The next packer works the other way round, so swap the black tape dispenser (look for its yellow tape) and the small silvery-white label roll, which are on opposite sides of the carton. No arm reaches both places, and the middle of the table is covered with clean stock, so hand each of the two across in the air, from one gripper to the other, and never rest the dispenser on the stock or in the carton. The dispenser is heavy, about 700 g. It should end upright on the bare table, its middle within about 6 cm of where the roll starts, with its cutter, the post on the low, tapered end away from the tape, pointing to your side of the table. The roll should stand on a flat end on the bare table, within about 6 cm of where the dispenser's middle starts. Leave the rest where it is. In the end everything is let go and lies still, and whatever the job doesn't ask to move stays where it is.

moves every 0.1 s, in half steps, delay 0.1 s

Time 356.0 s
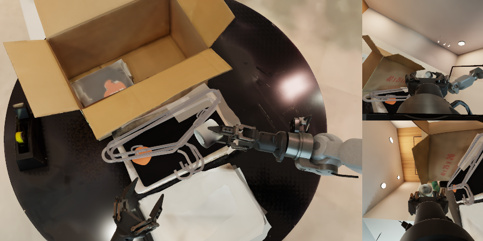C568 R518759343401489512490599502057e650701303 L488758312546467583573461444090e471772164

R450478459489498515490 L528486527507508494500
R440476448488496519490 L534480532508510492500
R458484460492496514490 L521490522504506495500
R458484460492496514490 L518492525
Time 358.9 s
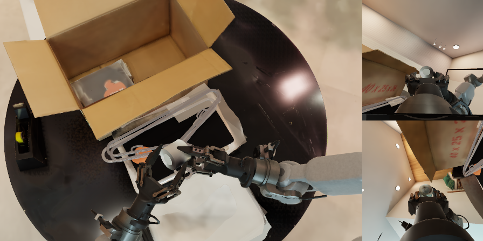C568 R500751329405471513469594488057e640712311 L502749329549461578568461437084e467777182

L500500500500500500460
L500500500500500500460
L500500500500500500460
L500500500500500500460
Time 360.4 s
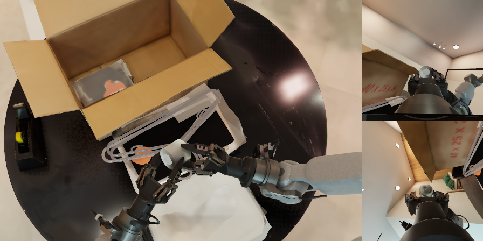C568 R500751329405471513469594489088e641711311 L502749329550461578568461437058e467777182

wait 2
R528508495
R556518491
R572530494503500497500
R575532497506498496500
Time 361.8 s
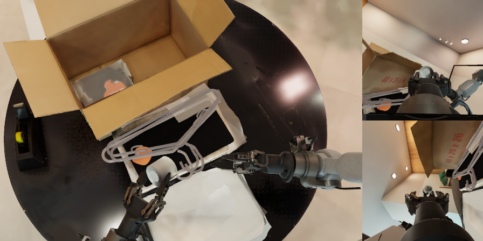C568 R526761327403477495477597509088e648705304 L491756318544477587576459450058e461770166

R505502513517494496500 L465506481486492507490
R506506511523490492500 L442514482477486512490
R504502517520494493500 L451506483483488510490
R506504518522492494500 L453502487481488509490
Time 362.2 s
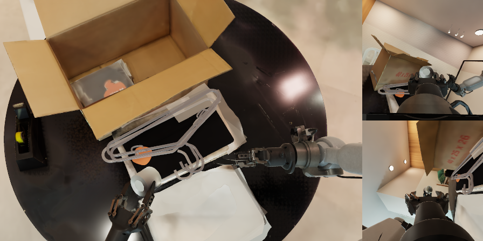C568 R526762328403481488479596518088e648704305 L483759315539489591581458460058e457765158

R509508515529488493500 L439510489475484513490
R506502518519494495500 L459498493487488510490
R504502517519494495500 L462500492486490507490
R507508514527488492500 L443512491476486511490
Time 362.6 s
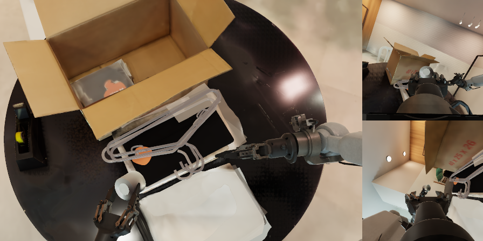C568 R528763330403488479482593531088e647704305 L473762313531505595587459474058e454761154

R506502518519494495500 L457500495485490509490
R504500517519494495500 L459498493487490510490
R508508512527488492500 L443512491477484512490
R506500518519494495500 L459500493485488509490
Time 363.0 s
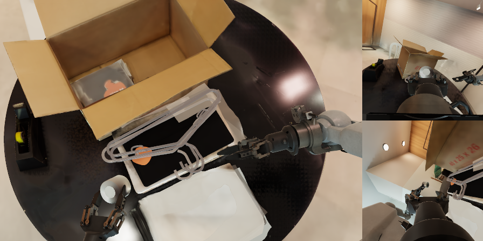C568 R530766331405499469484587546088e647703306 L460766311519524595593464491058e449758153

R503500519519494497500 L461496494485490509490e455474503
R507508514527488492500 L442510493477486514490e440466509
R504500517519494495500 L462502497486492512490
R503498519519494497500 L467508497486492507490
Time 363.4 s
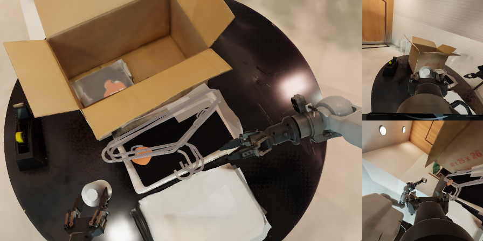C568 R530766334407506464484581556088e646703307 L451767310509536593595470502058e442753154

R509508515525490493500 L447524491478486510490e452474515
R504500517521494496500 L456510496485488509490e443462511
R503498514519494497500 L467524497485492509490
R506506511520492493500 L460542496483490510490
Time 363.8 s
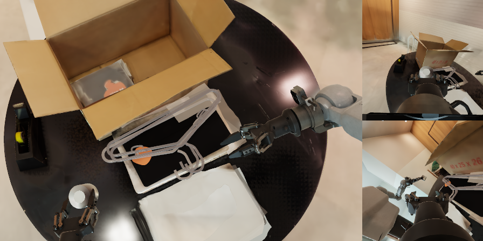C568 R532768335409515460483574565088e646702307 L443771309500547588596476513058e436750156

R504502515521492496500 L456546496483490510490e464480519
R504502517521492496500 L462552497484490506490e460472518
R504504515521492496500 L462560497485492509490
R504500515521492496500 L465568496484492506490
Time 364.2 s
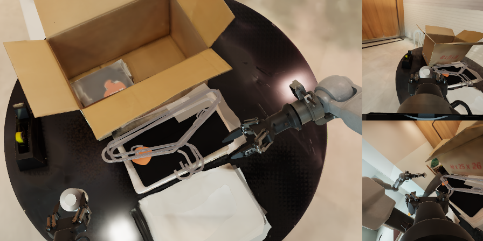C568 R533770337413524457482565574088e646701307 L435781308491557582596484522058e430747160

R502498512512496497500 L477542497490494502490e475482513
R502498512514496497500 L481542498494494504490e469474511
R506506511519492495500 L477560497491494507490
R505502513521490496500 L476578496488494503490
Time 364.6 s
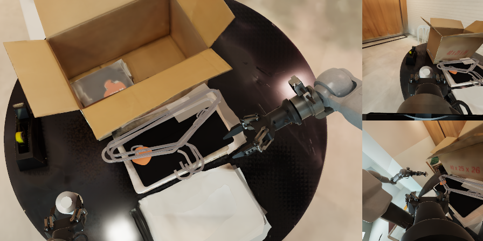C568 R534771338417533456480556580088e646701308 L429793307484563576596490528058e426745163

R502498512512494497500 L483546499493496501490e481486514
R502498512514496497500 L484546497494496504490e474480515
R504504510519494495500 L477558497493496506490
R504500510519492495500 L478570495490494504490
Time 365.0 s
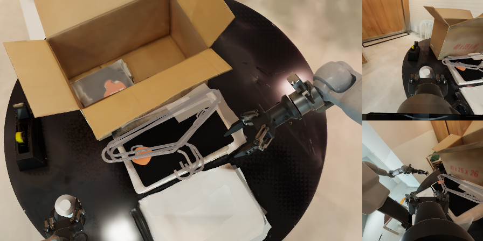C568 R535772340420540456478549584088e646700308 L426802307481565573595493531058e424744166

R501498509513494499500 L484546497493496501490
R501498509511496500500 L487536499495498502490e482488516
R501502507510496498500 L484536497497496503490e480484517
R501498507510496498500 L484536496494496504490
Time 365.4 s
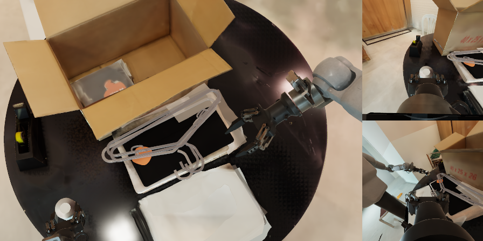C568 R536773341422545456475542587088e646699308 L423811307478568570594496533058e424745169

R499498506510496498500 L488530497495498502490
R499498506509498499500 L491522501
R499498506506498501500 L492518499497498501490e486490512
R502498505504498500500 L494516498e484486513
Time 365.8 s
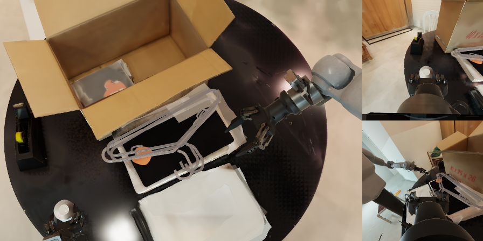C568 R536773342424549457474537589088e646699308 L421817307477570568594498534058e423745171

R502498505505498498500 L494512499
R500498504 L493516497497498501490
R498498504504498500500 L494514498
R500500504 L494510498e489492511
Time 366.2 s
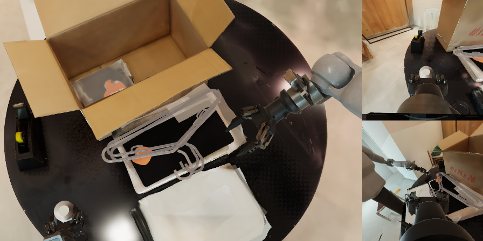C568 R537773342425551457473535589088e646699308 L420819307476571567594499535058e421744173

R500498504 L496506498e488490508
R498498504 L494502498
R498498504
L496502498
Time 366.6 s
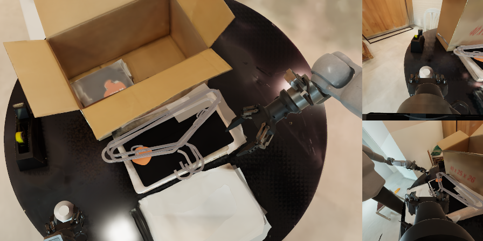C568 R537773342426551457472535590088e646699308 L420820307476570567594499535058e420743173

L496502498
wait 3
L501502498499498502533
L501502498499498502533
L506502501500502500528
L504500502500502500510
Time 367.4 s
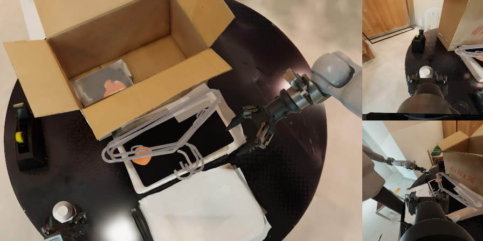C568 R537773342425551457472534590088e646699308 L419820307475571566593500536083e420743174

hold
hold
hold
hold
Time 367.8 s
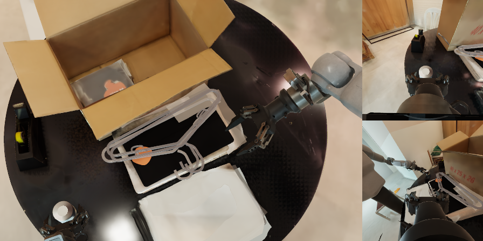C568 R537773342425551457472534590088e646699308 L419820307475571566593500536089e420743173

L501474498
L504448495
L499412508
L494396519501504498500
L476398546500506500500e466464533
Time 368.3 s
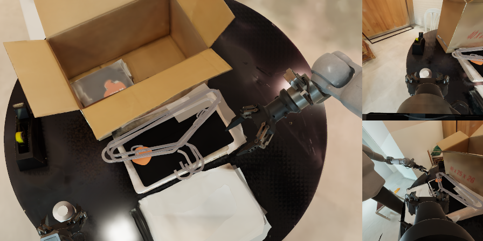C568 R537773342425551457472534590088e646699308 L420810306476572565594500535089e418740173

L460412563497506501500e465470552
L450448566497506501500
L447476562500506500500
L452496551496504498500
